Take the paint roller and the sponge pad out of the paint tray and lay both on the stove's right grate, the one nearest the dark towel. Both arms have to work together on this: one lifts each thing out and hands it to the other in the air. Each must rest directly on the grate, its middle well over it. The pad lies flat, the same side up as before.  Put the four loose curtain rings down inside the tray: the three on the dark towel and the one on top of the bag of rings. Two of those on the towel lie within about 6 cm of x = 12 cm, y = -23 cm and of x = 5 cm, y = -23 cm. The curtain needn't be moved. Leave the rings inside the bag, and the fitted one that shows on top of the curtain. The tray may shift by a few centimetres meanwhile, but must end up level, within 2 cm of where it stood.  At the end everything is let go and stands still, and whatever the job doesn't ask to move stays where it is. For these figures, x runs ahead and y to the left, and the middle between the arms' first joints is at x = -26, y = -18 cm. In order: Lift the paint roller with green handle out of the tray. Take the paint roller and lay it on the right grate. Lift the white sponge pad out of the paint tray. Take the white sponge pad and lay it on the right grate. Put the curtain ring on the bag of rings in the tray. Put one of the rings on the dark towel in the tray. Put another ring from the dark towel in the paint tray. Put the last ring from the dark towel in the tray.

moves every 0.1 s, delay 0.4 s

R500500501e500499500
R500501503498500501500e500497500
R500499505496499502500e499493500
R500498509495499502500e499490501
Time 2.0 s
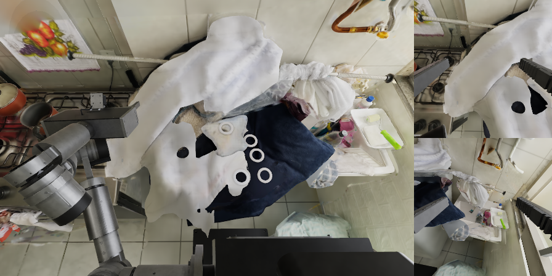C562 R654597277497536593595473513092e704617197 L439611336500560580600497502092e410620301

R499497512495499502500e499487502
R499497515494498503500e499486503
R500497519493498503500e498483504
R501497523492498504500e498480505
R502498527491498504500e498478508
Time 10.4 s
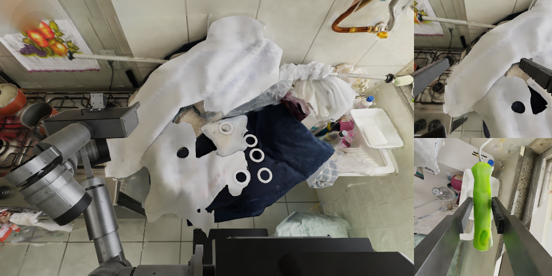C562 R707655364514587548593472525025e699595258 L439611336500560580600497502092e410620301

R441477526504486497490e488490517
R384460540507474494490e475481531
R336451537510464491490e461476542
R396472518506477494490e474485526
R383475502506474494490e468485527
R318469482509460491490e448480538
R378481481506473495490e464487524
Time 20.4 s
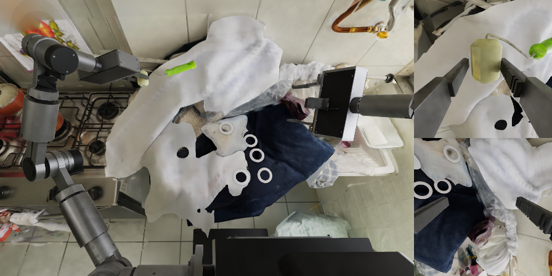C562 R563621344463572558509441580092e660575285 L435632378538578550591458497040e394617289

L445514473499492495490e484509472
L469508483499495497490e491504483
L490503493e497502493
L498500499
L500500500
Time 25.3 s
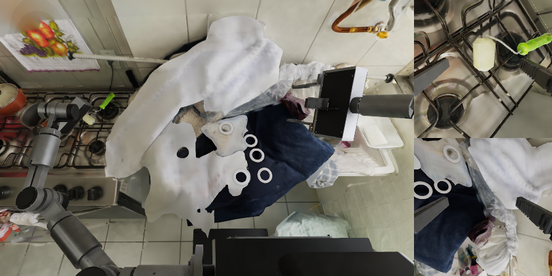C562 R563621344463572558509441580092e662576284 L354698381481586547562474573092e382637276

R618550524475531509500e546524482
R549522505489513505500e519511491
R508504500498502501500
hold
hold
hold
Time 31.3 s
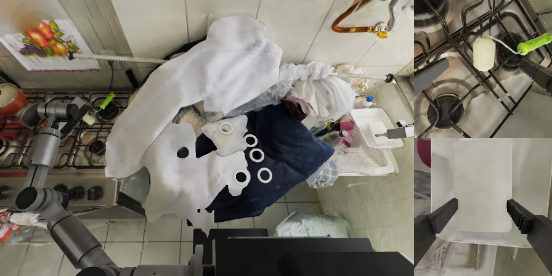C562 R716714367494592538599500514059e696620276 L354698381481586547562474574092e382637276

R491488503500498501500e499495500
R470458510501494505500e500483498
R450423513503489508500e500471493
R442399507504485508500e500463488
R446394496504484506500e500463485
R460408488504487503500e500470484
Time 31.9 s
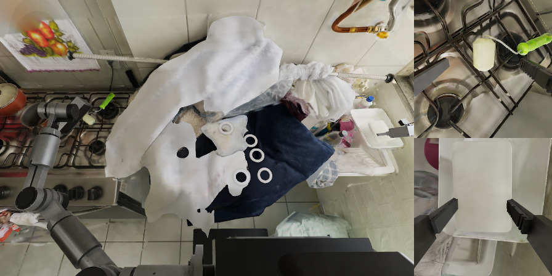C562 R713709368492592537599502517059e696616275 L354698381481586547562474574092e382637276

R477442488503492501500e501481488
R492478495501497500500e500493495
R499496499
hold
hold
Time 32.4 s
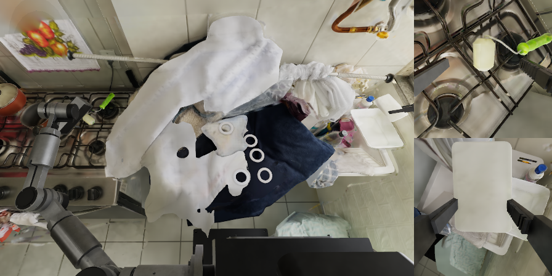C562 R687661367473588539591510541059e696601269 L354698381481586547562474574092e382637276

hold
R489496504501498500500e498498503
R459485515503492498500e489493512
R419471524505484496500e477486525
R382460524506477495500e464481534
R354456514508472493500e452477538
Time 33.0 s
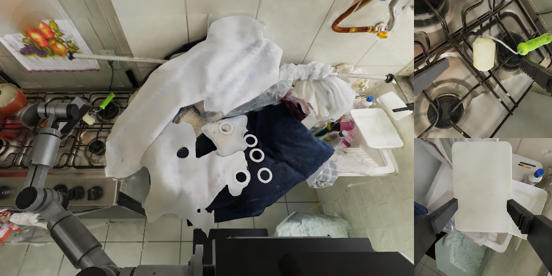C562 R685658366472588538590510542059e695598270 L354698381481586547562474574092e382637276

R337457494509469492500e443475535
R329462471510467492500e434474532
R402481477506481495500e461486516
R409486464506481495500e459487512
R372484437508473493500e439483514
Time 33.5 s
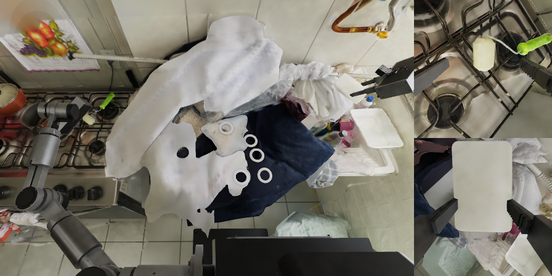C562 R627640374466587536568496574059e678590283 L354698381481586547562474574092e382637276

R369489419509470493500e433484510
R400498422508475495500e444489504
R430502435505481496500e457493500
R462502461503489497500e473496499
R487501486501496499500e490499499
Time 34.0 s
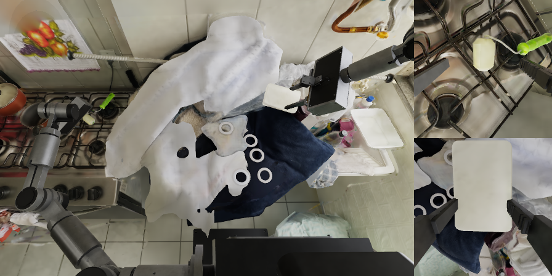C562 R558628349459586530524478595059e649581293 L354698381481586547562474574092e382637276

R498500498
hold
hold
hold
L513491503500504498500e500497501
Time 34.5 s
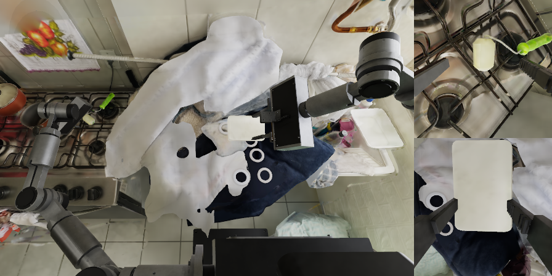C562 R533629327457587526500471596059e632578294 L354698381481586547562474574092e382637276

L548466511502514494500e499489502
L589434513505527491500e497479500
L616406501508539492500e496472498
L626390478510548496500e496469497
L618391453512551501500e496469495
L596408437512547506500e496473494
L566435437511537508500e497479494
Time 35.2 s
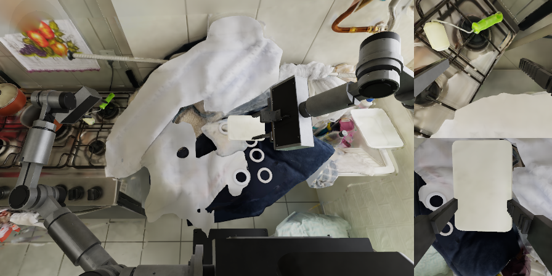C562 R533628327457587526500471596059e632578294 L383678384505585553579464550092e382631276

L536464458508523506500e498488495
L512487484503508503500e499495498
L502497498
hold
hold
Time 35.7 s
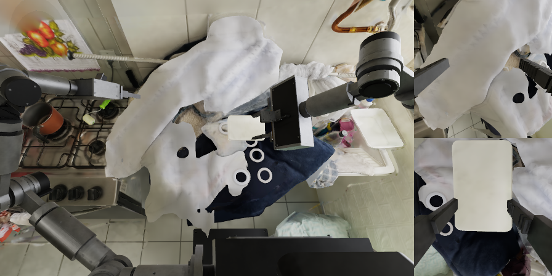C562 R533628327457587526500471596059e632578294 L433631359543577547590468469092e380618274

hold
L513496500502505501500e503497504
L547487499508518506500e513489516
L587478492514532511500e527478529
L616474478518542514500e539469536
L627478461521548516500e548464535
L622488446521548517500e553463530
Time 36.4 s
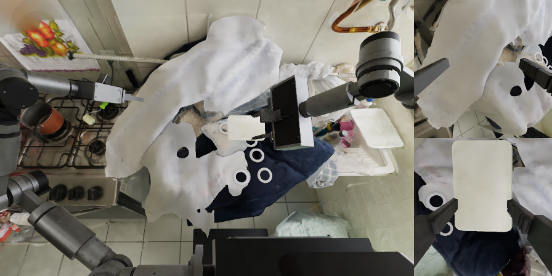C562 R533628327457587526500471596059e632578294 L440629356545577546587474458092e382614276

L604499440518544515500e552466523
L576505445514535512500e543474514
L544506464508521508500e528484507
L516503487502508503500e511494503
L503501498
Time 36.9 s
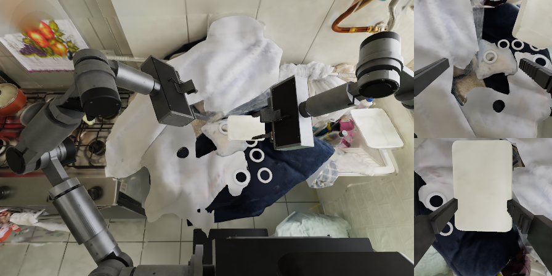C562 R533628327457587526500471596059e632578294 L501619337556577530527518405092e403599292

L500500500
hold
hold
L507509503e505502503
L521527507500501502500e515507510
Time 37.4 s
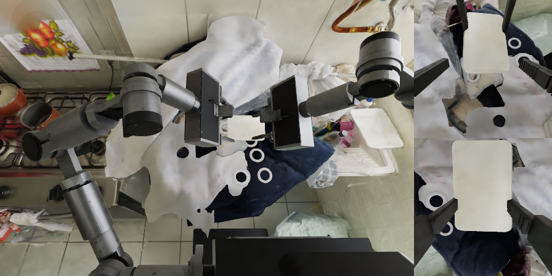C562 R533628327457587526500471596059e632578294 L518621325556580523498528404092e415593296

L524531506500501503500e518508511
L512516502e509504505
L502503500
hold
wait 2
L501500501500500500494
